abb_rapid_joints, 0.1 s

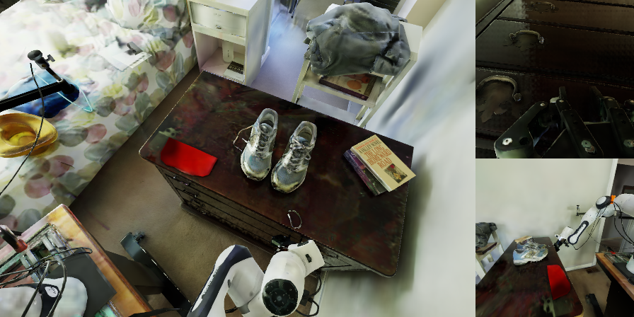R joints -76 67 35 -101 -52 177 -33, 588 -385 -98, 54 2 -84, -29 94 -17, 36. Camera 378 -298 709, 35 30 -89, 66 -75 1
MoveAbsJ [-76.5,67.5,34.9,-101.2,-52.1,177.3,-33.3], vmax, fine, tool0;
g_MoveTo 35.7;

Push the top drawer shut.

MoveAbsJ [-74.5,69.7,35.3,-97.9,-51.4,178.8,-32.7], vmax, fine, tool0;
g_MoveTo 35.9;
